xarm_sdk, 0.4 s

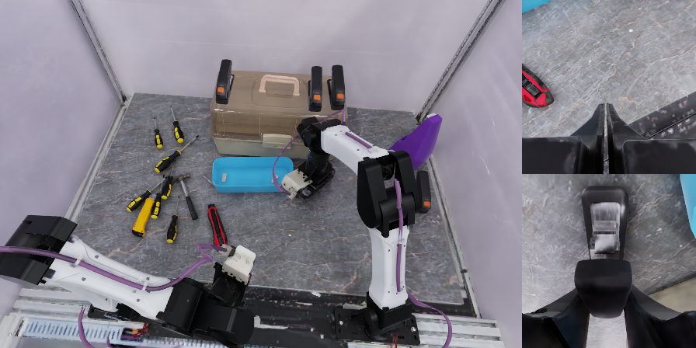R 407 -172 42, -1 -1 -100, 69 72 -1, 29. L 91 23 118, 84 -38 -38, -42 -91 -2, 0. Camera -127 -19 854, 55 3 -83, 7 -100 1
right.set_servo_cartesian([407.1, -171.8, 42.4, -179.4, 0.0, 136.4])
right.set_gripper_position(277)
left.set_servo_cartesian([91.1, 23.5, 118.2, -177.6, -67.7, -27.1])
left.set_gripper_position(0)

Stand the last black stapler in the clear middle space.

right.set_servo_cartesian([393.7, -171.4, 94.6, -179.6, -0.1, 131.2])
right.set_gripper_position(0)
left.set_servo_cartesian([91.1, 23.5, 118.4, -177.7, -67.7, -27.1])
